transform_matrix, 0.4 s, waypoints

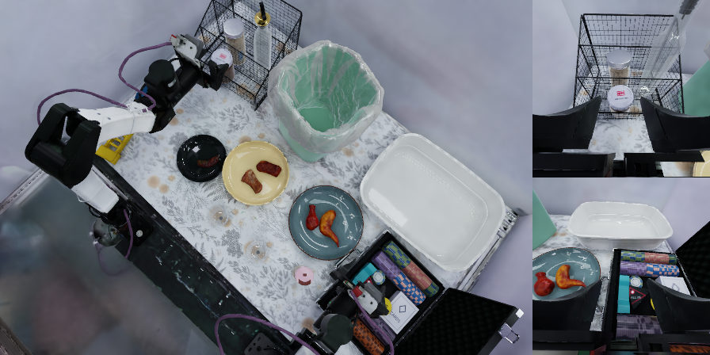R 327 -319 89, 98 -8 -16, -7 -99 11, 91. L 499 371 167, 99 10 -10, 10 -99 1, 76. Camera 188 -95 963, 18 16 -97, 66 -75 0
right matrix: 0.164 -0.066 0.984 0.327 0.093 -0.992 -0.082 -0.319 0.982 0.105 -0.157 0.089; gripper: 0.091
left matrix: 0.094 0.100 0.991 0.499 0.017 -0.995 0.099 0.371 0.995 0.008 -0.095 0.167; gripper: 0.076

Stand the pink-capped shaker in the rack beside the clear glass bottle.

right matrix: 0.163 -0.066 0.984 0.327 0.093 -0.992 -0.082 -0.319 0.982 0.105 -0.156 0.089
left matrix: 0.142 -0.008 0.990 0.452 -0.014 -1.000 -0.006 0.331 0.990 -0.013 -0.142 0.175; gripper: 0.077
